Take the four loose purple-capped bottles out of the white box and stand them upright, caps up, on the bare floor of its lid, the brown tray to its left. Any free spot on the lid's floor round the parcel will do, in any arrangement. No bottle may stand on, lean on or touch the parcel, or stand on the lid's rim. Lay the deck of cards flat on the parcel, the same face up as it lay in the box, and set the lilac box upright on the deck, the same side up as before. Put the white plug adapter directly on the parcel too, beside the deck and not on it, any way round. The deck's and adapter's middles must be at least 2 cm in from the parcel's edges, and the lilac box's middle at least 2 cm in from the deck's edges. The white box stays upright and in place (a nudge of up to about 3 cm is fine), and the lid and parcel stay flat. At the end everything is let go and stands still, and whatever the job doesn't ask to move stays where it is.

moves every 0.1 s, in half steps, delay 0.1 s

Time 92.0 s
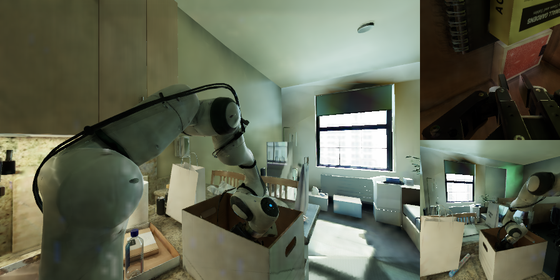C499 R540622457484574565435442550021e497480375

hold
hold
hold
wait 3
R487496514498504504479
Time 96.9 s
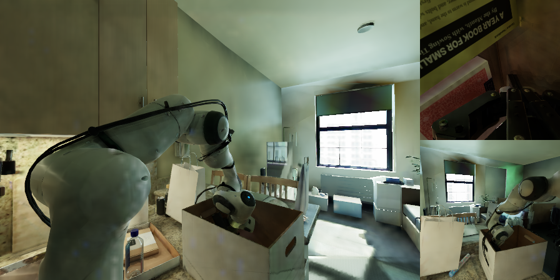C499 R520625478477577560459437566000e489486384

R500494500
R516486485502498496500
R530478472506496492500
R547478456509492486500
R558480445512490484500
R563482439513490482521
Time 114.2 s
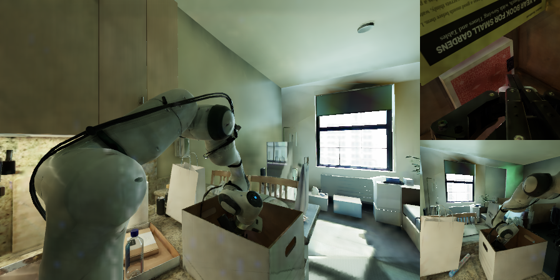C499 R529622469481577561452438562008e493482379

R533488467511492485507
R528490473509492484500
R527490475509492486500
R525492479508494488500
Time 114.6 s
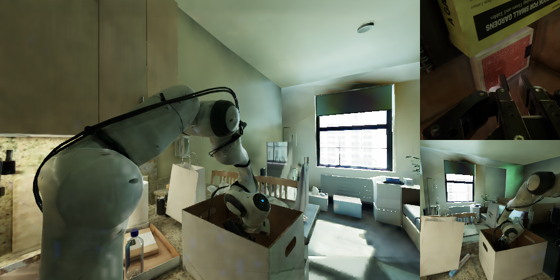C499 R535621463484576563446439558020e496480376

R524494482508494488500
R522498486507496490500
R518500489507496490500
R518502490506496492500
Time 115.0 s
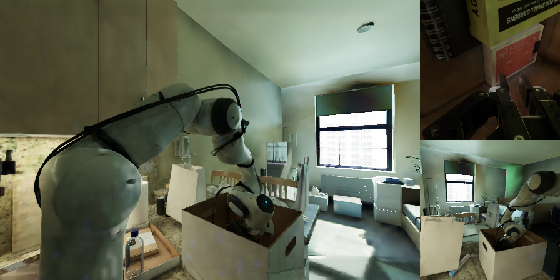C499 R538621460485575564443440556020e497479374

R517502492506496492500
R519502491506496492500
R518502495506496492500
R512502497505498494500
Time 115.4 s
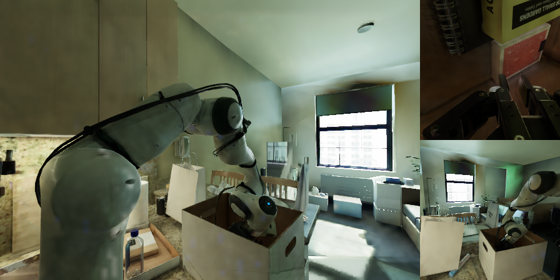C499 R540621458486575565440441555020e498479374

R508502502505498494500
R505502503504500495500
R505502504504500495500
R505502504504500495500
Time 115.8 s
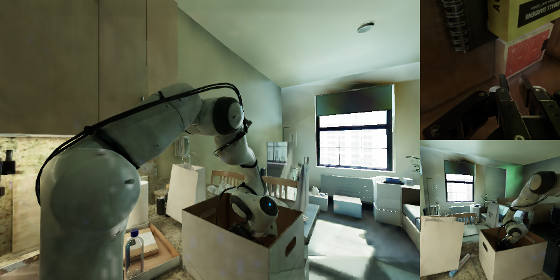C499 R541621457486575565440442554020e498479373

R505502504
R503502503
R503502503
R501504503
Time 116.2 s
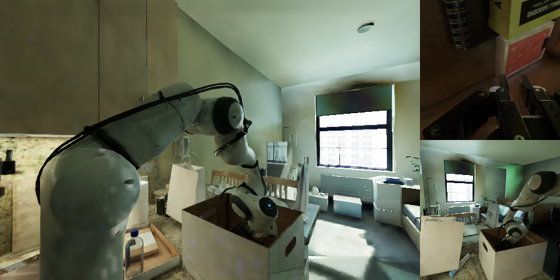C499 R541621457487574566438442553020e499479373

R501504503
R502504501
R502504501
R502506501
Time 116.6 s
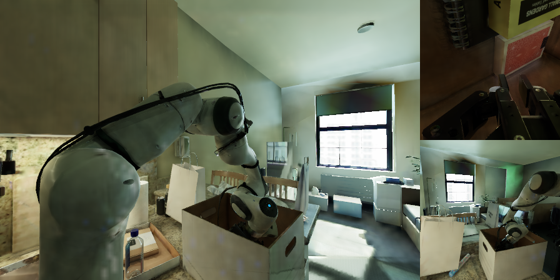C499 R541621457487574567438442553020e499479373

R502504501
R502504501
R504502502
R504502502
R504500502
R504500502
R504500502
hold
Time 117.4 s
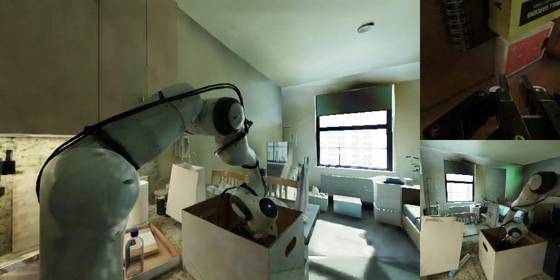C499 R541621457487574566438442553020e499479373

hold
hold
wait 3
R483496514497502505480
R468492527496504509480
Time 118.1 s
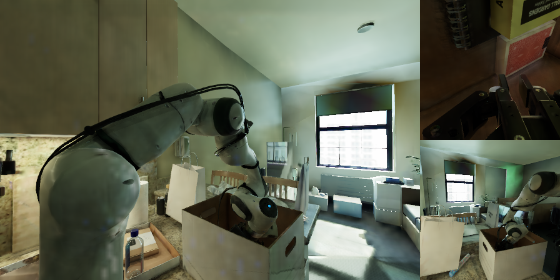C499 R542621458488574566438442553019e499480373

R449496543492508516483
R439502551489508519494
R435508556488508521500
R435512556486510520500
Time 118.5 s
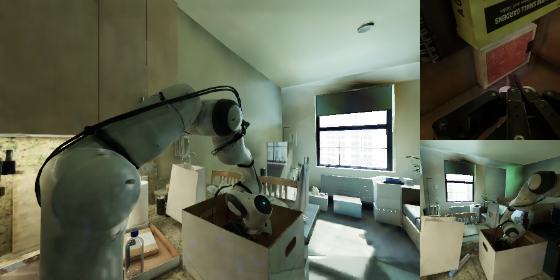C499 R535620464484574566444438556000e497480375

R456512539489508515500
R463512533490508513500
R469510530490506513500
R470508528491506514500
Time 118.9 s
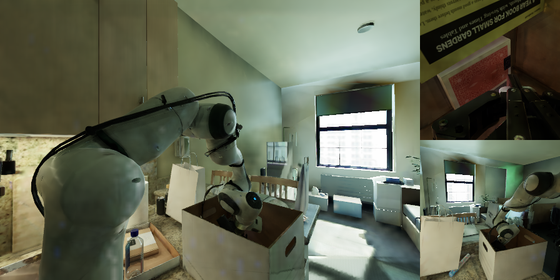C499 R527621471481575563451437560000e494482379

R474506523492504512500
R477510520491504509500
R480512515492504507500
R483514514492504507500
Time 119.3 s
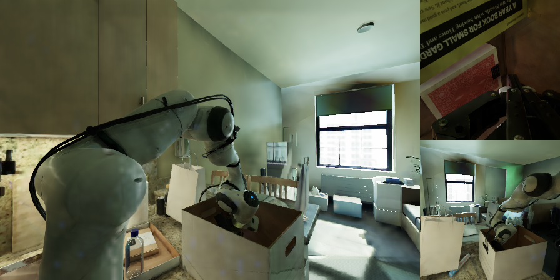C499 R524622474479575562455436562000e492483380

R483514512493504506500
R483514512493502506500
R483512512493502506500
R485512513493502506500
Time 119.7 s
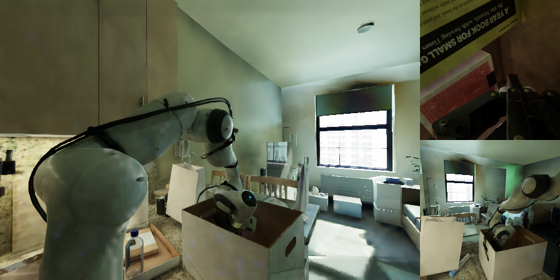C499 R521623476478576561458436564000e491484382

R490510508494502504500
R493508506
R496506500
R496504500
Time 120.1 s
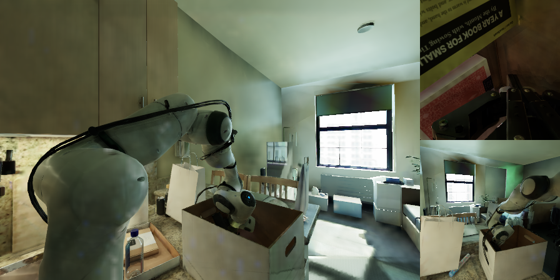C499 R520624478477576561459436565000e491486382

R496504498
R496504498
R496502498
hold
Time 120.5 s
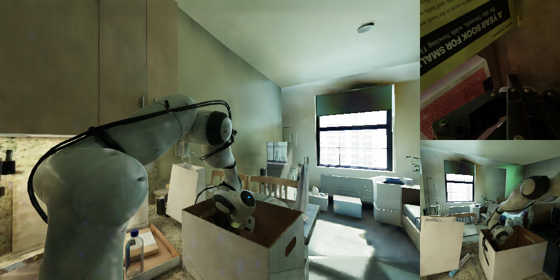C499 R520624478477576560460436566000e491486383

hold
hold
hold
hold
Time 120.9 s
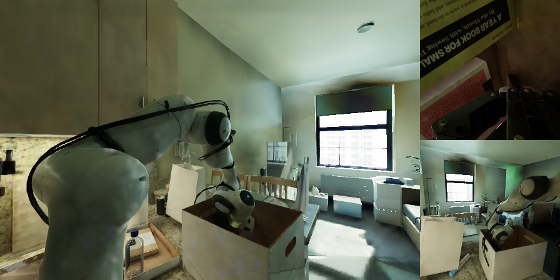C499 R519625478477577559460437566000e490486383

hold
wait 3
R497514501
R497528503
R497536503
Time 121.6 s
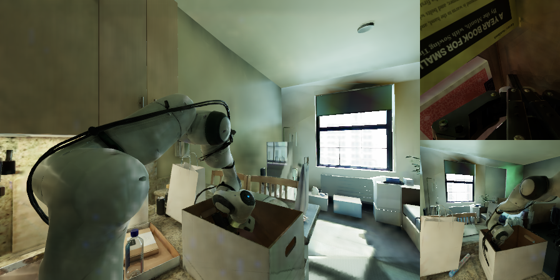C499 R520625477477577559460437567000e490486383

R498540504
R497530505
R500520504
R504512500
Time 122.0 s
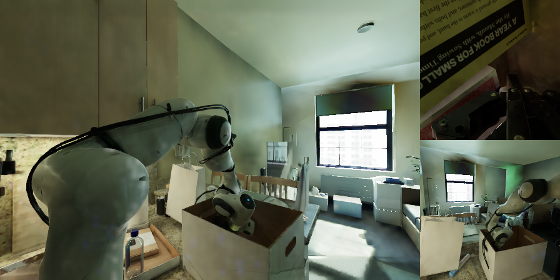C499 R519629477476578559460437567000e491489384

R509506495499502497500
R514504489498502495500
R520504481494504493500
R522502475492506494500
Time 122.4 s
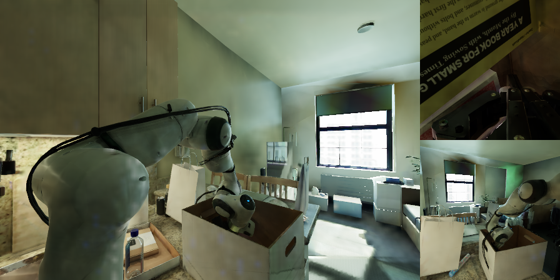C499 R520630477477578558460438568000e491490384

R521502472492506494500
R519500469489506495500
R515498467487506494500
R514496465487506494500
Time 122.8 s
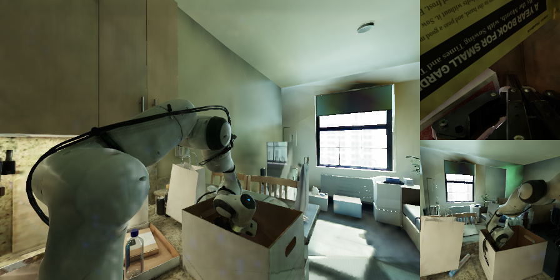C499 R524631474481581556461441571000e490490385

R513496462485506495500
R513496458485506495500
R514496456485506495500
R513496453485504493500
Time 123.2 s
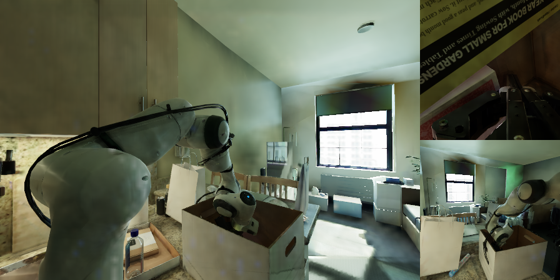C499 R527631473485584553461446575000e489489385

R513496453485504493500
R513496453486504496500
R513496453486504496500
R514496451486504496500
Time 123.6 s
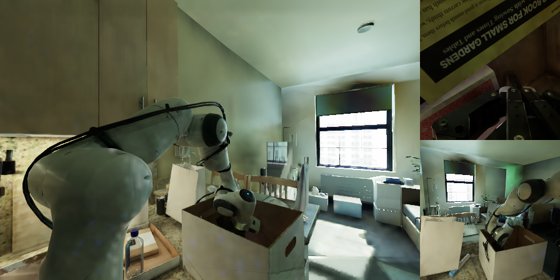C499 R530631469489587548461451578000e487488386

R514496451486504496500
R513496453486504496500
R513496453486504496500
R511496452487502494500
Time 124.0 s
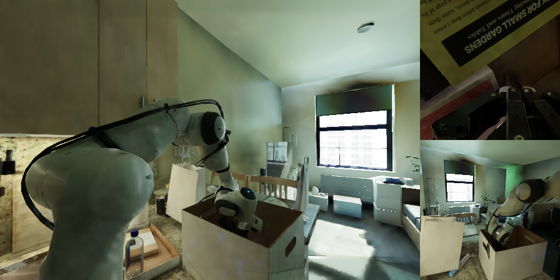C499 R534631465492590544462457582000e486487386

R511496452487502494500
R511496452487504494500
R511496452486504496500
R512496450488508497500
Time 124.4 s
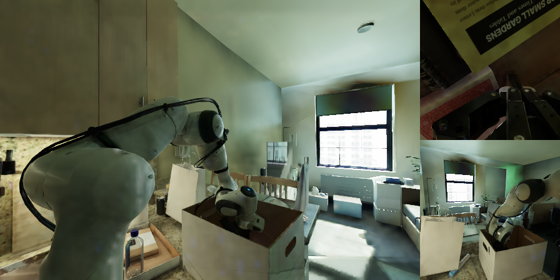C499 R537631461495592539462462584000e485487387

R513496449488510497500
R513496449489514499500
R513494447489516499500
R513494447489516499500
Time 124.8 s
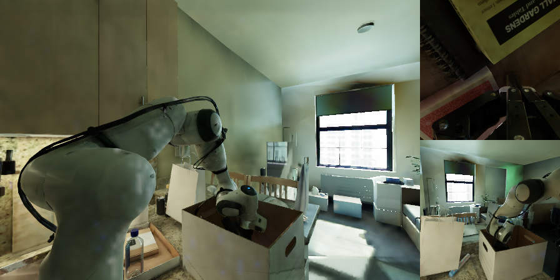C499 R541631457499594535466467588000e483486387

R512494446490516498500
R512494446489518499500
R513494447489520499500
R512494444489520499500
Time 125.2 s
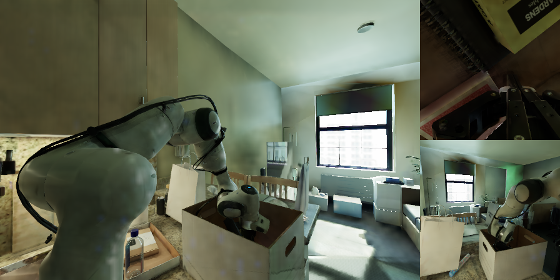C499 R545631452503595531474471592000e482486388

R508494444489520499500
R500494443489520499500
R494494440487518500500
R488494440485514500500
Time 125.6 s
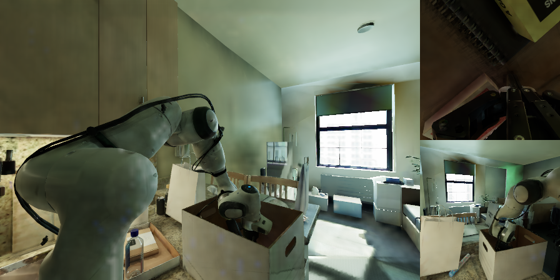C499 R548631447507596527482474595000e481486388

R485494438484510501500
R484494435484508501500
R484494433484506501500
R485494432485502504500
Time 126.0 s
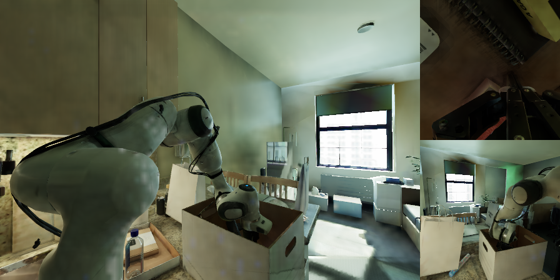C499 R548632441511598519488482598000e476485390

R487494432485502504500
R489494433484500506500
R491494434484498506500
R494494436484494506500
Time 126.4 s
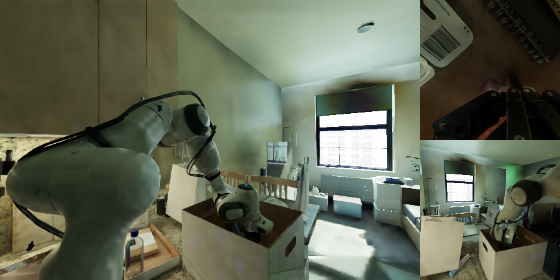C499 R550632433513599512488490599000e474484391

R495494438486492507500
R486472454490494507500
R475450469495498506500
R492436483489504504540
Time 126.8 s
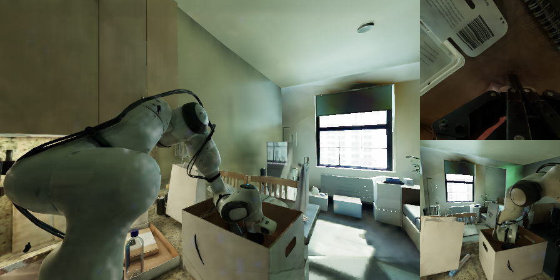C499 R552631427513599506485496599000e472484391

R512430492483508503540
R517446492487508499540
R514468493495506496540
R507488490502506492540
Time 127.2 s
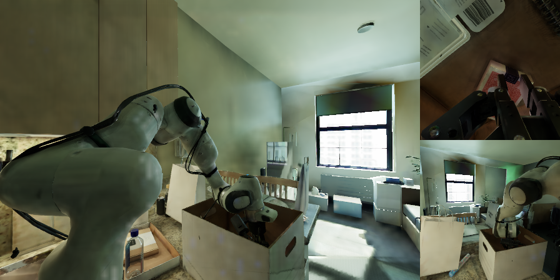C499 R556622427517599500488502599027e467481391

R507498485504504491540
R510498483506504487539
R503502484505504489529
R495504487504502495519
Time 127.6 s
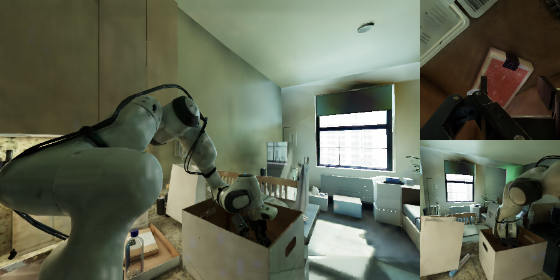C499 R559620427523597501489502599066e466481391

R490506489503502499510
R487506490
R487506490
R487506490
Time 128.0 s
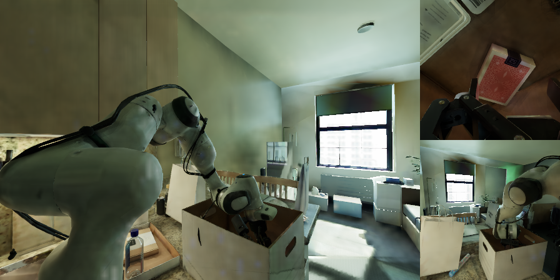C499 R559620427526597501490501599081e466481391

R488504492
R491502496
R496498498
R498496499
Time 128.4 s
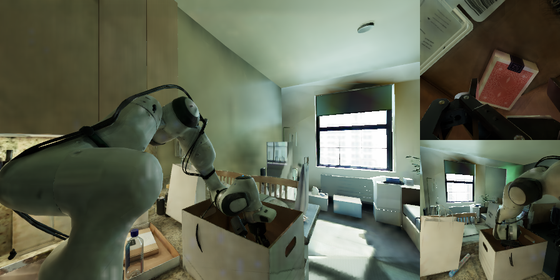C499 R558621426525597501492501600081e466481391

R500496500
R500496500
R499496502
R500496500
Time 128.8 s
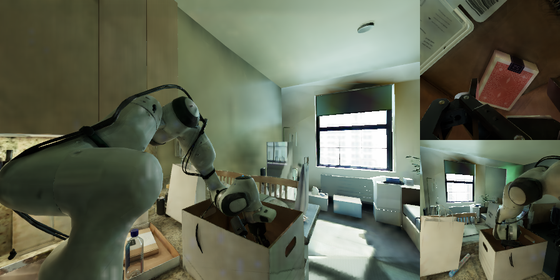C499 R558621426525597502491501600081e466481391

hold
hold
hold
hold
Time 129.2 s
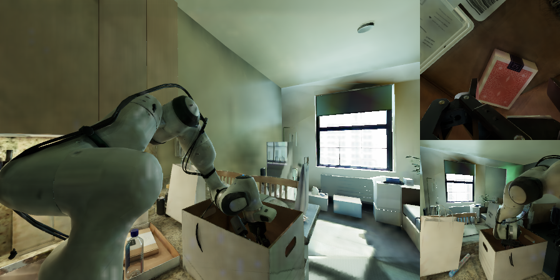C499 R558620426525597502490500600081e466480391

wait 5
R505494503498508499500
R512488503496518498500
R515490505502526492500
R516494508508528484500
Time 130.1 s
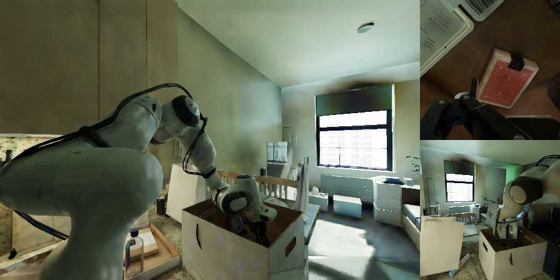C499 R558619425525597502494500600081e466480391

R515510507509526480500
R516524503511526476500
R513542500507520481500
R512552497504514486500
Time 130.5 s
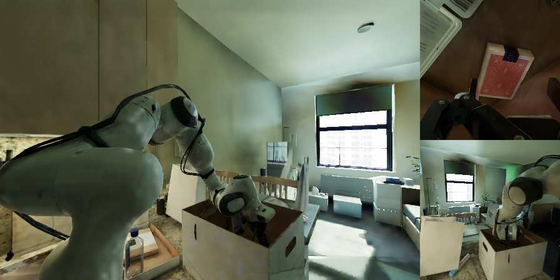C499 R560619427531595504505494600081e465481392

R515558500502508490500
R520558505502506492500
R527556508501506494500
R533556511501504494500
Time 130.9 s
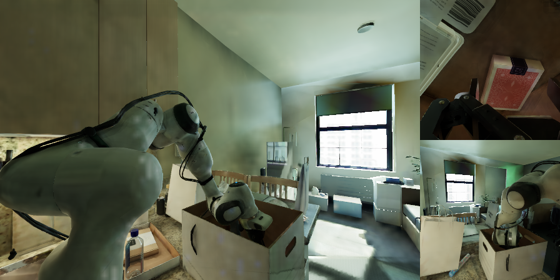C499 R559625425534594503508494599081e466485393

R530544512503504495500
R525534512503504495500
R521524512502504496500
R517516510
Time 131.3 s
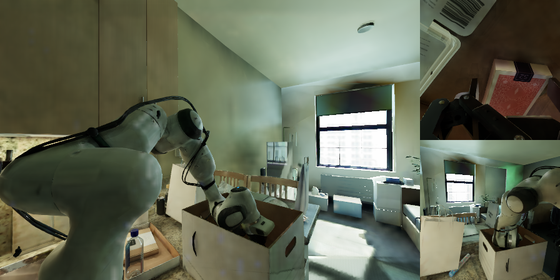C499 R561630425534594503508493599081e468489394

R513514510
R512516508
R511516505500504496460
R510512502500502496460
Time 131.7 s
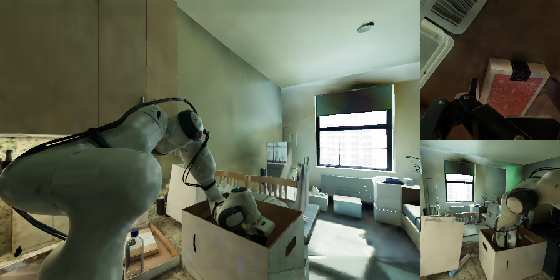C499 R562630426535594504509493599080e469490394

R508506502499502497460
R504502500499500497460
R504502500499500497460
R504502500499500497460
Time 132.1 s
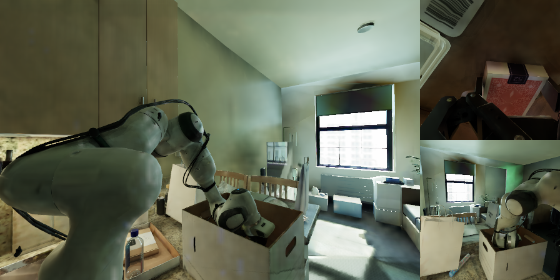C499 R562631427536593504509492599071e468492395

R504502500
R504502500
R504502500
R504502500
R502488496
R498472495
R488450492497498501490
R480430491497494501490
R458402490496490505490
R438382491493484510490
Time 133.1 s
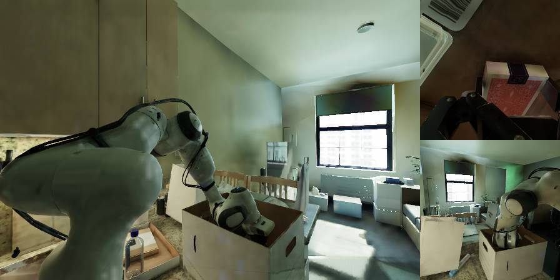C499 R563629426537593503509493599071e467490395

R411366492492478516490
R389358488491472520490
R401392481492478518490
R390394476491474520490
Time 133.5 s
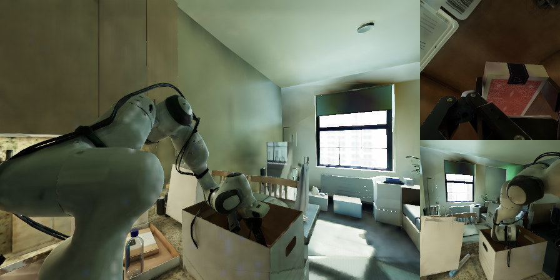C499 R556613429535594504500496600071e459478391

R384394475490470522490
R373382479490464522490
R395406480493472519490
R388404481498470519490
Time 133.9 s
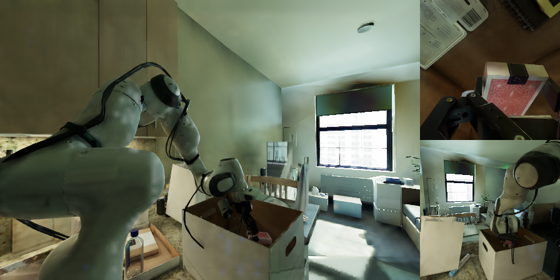C499 R545599431529596504487499599071e451464383

R383402481498466519490
R372390485499460517490
R358384494501458518490
R380418489503470517490
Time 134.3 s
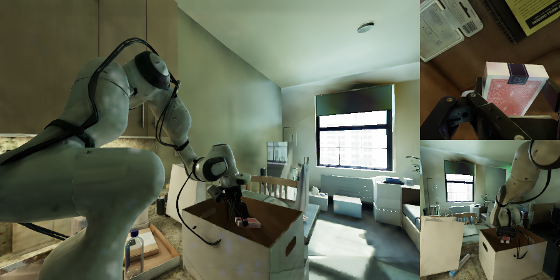C499 R533584433527596507472501596071e445452372

R373424488503470517490
R373430490504466515490
R377430494505468513490
R377452494505472518490
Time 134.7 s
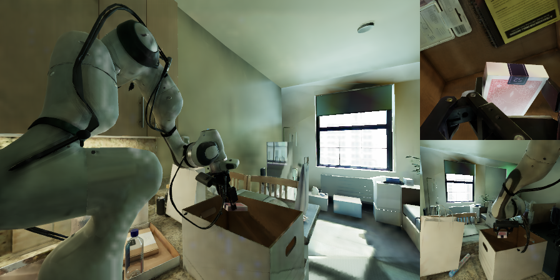C499 R521569436526596513456500590071e442442356

R386478489502476519490
R402504484500480520490
R403506491498478514490
R407498497498474510490
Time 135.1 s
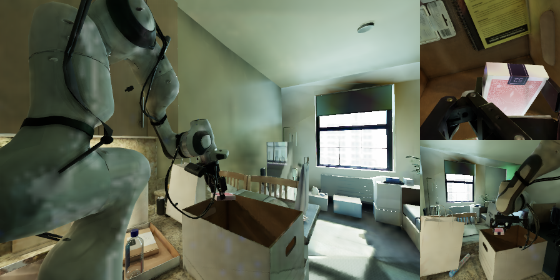C499 R508560438521596520447495584071e443436342

R402490503497468505490
R403486506498466499490
R407486506497466497490
R408496504498466495490
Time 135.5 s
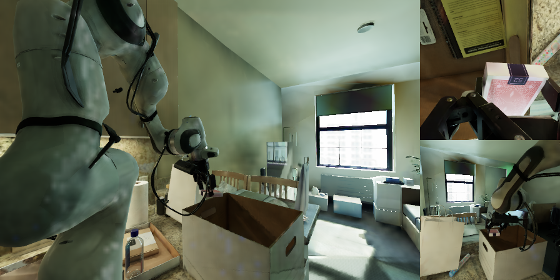C499 R494557443516596525436491576071e438435339

R408504504498466495490
R411510503498468495490
R413520506498468495490
R414528511498468495490
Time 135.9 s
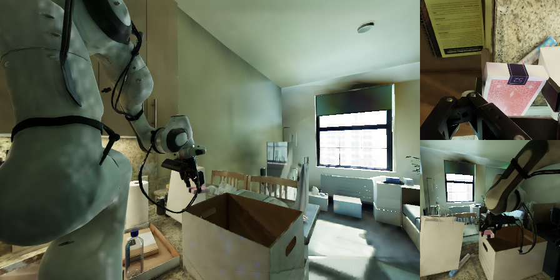C499 R480556446515595528425493565071e431436336

R415534514499468497490
R414542515499468497490
R417548517498466499490
R421552519498468499490
